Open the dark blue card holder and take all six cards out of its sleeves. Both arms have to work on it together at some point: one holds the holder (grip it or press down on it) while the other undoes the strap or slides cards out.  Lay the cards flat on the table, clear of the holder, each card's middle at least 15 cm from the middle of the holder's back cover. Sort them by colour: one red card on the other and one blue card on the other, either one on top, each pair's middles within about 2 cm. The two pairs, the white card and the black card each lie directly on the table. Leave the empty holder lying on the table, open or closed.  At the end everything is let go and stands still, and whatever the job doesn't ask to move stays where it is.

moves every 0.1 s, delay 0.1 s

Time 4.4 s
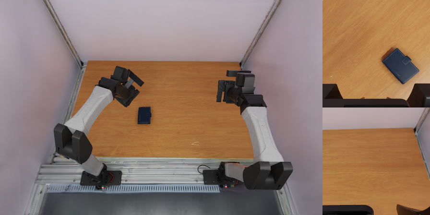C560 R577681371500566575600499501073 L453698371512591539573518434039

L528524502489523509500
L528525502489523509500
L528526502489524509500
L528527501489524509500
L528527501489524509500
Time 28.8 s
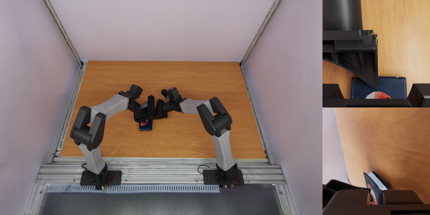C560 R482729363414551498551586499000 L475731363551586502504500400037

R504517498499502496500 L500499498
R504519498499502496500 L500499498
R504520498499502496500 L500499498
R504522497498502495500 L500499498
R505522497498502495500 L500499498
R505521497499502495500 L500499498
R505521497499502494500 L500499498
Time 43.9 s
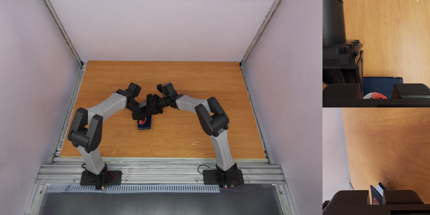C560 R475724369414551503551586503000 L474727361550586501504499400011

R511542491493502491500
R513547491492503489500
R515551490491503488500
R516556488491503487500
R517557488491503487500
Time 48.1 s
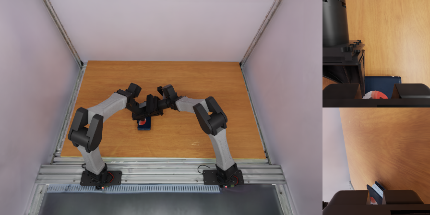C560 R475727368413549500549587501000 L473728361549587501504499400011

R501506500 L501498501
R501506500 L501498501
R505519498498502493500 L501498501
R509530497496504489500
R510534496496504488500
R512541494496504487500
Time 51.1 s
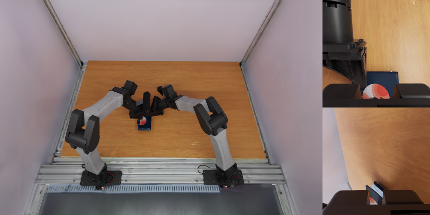C560 R476728368415553501553585499000 L470723361552586501504498400011

R522566488493504482500 L483505500
R522566488493504482500 L483508499
R522566488493504482500 L482509499
R522565488493504482500 L480511499
R522565488493504483500 L478512498500500503490
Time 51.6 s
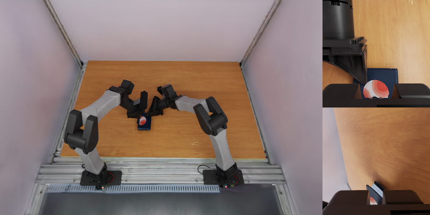C560 R475728368415553501553585499000 L468722362553585500503498400011

R522566488493504483500 L479513497500500504490
R523565487493504483500 L481513496500500504490
R523565487493503483500 L483513495499500505490
R523565486492503483500 L484513494499499505490
R521562486492502485500 L485514493498499505500
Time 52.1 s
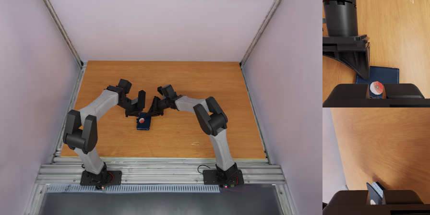C560 R476729368417555502555583498000 L466721363554584503503501400000

R521562487493503485500 L488519489495500505500
R521562487493503485500 L490520487494500505500
R521562486493503485500 L500500500500500500500
R521563486492503484500 L500500500500500500500
R521563486492503484500 L501498501
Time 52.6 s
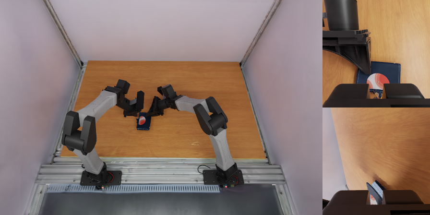C560 R476729368417555502555584498000 L463722363552585504503503400000

R521563486493503485500 L501498501
R521562487493503485500 L509497499498505500500
R521563486492503484500 L516497496495510501500
R521563486492503484500 L521502500497509501500
R521563486493503485500 L525510504499506499500
R521562487493503485500 L518517502499503499500
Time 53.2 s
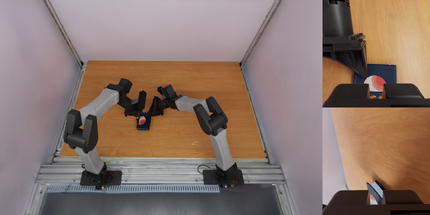C560 R476729368417555502555584498000 L466721362551586499497501400000

R521563486492503484500 L510519501
R521563486492503484500 L502523497496500500500
R521562487493503485500 L498528492494500501500
R521562487493503485500 L488528493493500501500
R521563486492503484500 L482525494494501501500
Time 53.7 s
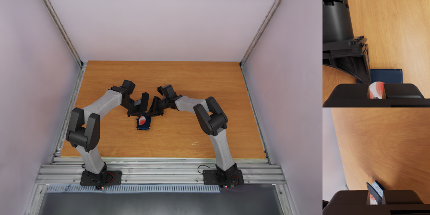C560 R476729368417555502555584498000 L468725364552586500495504400000

R521563486492503484500 L478521497495500501500
R521562486493503485500 L485518495495501500500
R521562487493503485500 L490517494495502500500
R521563486492503484500 L492516493495502500500
R521563486492503484500 L491516493495501500500
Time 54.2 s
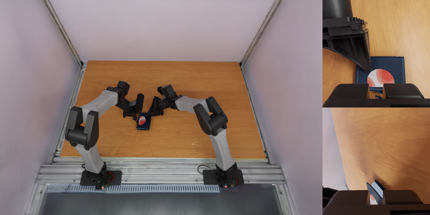C560 R476729368417555502555584498000 L461728365551586501495504400000

R521563487493503485500 L491515492494501499500
R521562487493503485500 L492515492494501499500
R521563486492503484500 L493515493494501499500
R521563486492503484500 L494515493494501499500
R521563487493503485500 L496514492494501499500
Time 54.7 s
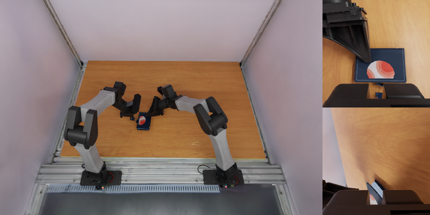C560 R476729368417555502555584498000 L457730366550586501495504400000

R521562487493503485500 L499512492495500498500
R521563486492503484500 L501511492495500498500
R521563486492503484500 L502511492495500498500
R521563486493503485500 L503509494495500498500
R521562487493503485500 L503509494495500498500
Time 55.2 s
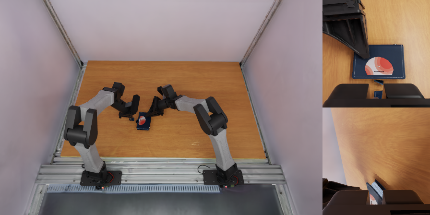C560 R476729368417555502555584498000 L455731365550587500494503400000

R521563486492503484500 L503508495496500498500
R521563486492503484500 L502505496497500499500
R521563487493503485500 L501502497
R521562487493503485500
R521563486492503484500
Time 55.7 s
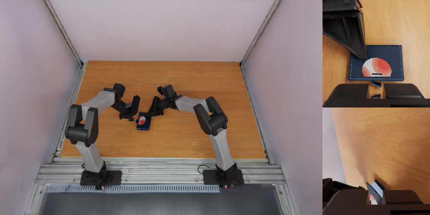C560 R476729368416555502555584498000 L456733364551586497494500400000

R521563486492503484500
R514544492496506491500 L499487502
R507525498499510498500 L497474504
R505514498499509500500 L498474511497495499500
R502502500498506500500 L501477522496490497500
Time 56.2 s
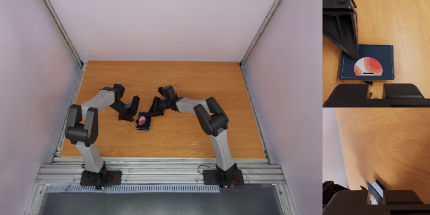C560 R476728368415552506552586499000 L455730360550586491495492400000

R502497500498504499500 L502486519491486496500
R502492500499503499500 L503492514486483496500
R502492500 L504492513485482496500
R503493499 L505490514485481496500
R514486495499501500514 L505490513487482496500
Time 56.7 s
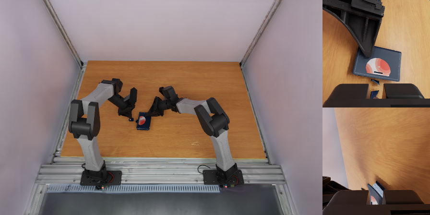C560 R476728369416553509553585497000 L455728364555582485511476404000

R526479490498501500509 L505491512488484496500
R534474488499500500508 L505492511489485497500
R540476491501500501495 L505493511490486497500
R545483492 L505493510490486498500
R546491488 L504493510490487498500
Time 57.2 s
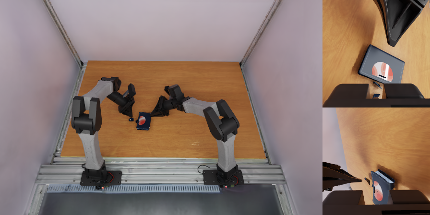C560 R485720365417555511555583495007 L456728364561577482526459413000

R546496486499497501500 L504493510489487498500
R546498485499497501500 L504494510489487497500
R545497486500496502500 L504494510490487497500
R545498486501496503500 L504494510490487497500
R542499487502496503500 L504494510490487498500
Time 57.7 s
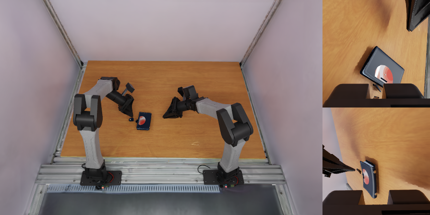C560 R503719362419558510557582493007 L457729365566572479537444426000

R538499487502496503500 L504494509491488498500
R530499488502496503500 L504494509492490499500
R518498491502497504500 L504494509490488498500
R508498493501497504500 L504495510487485497500
R504498493500497504500 L504496509485483497500
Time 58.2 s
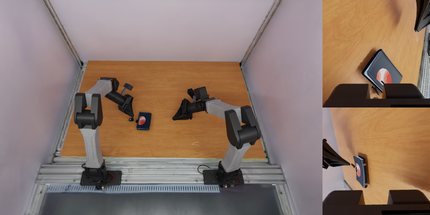C560 R515720359419558510557582495007 L458729364570567478545433440000

R503498494499498504500 L505497510484482497500
R503498495499499503500 L506497510483481497500
R503498495498499503500 L506497508482481496500
R503498496 L505498505480481496500
R502498498 L505500502478481496500
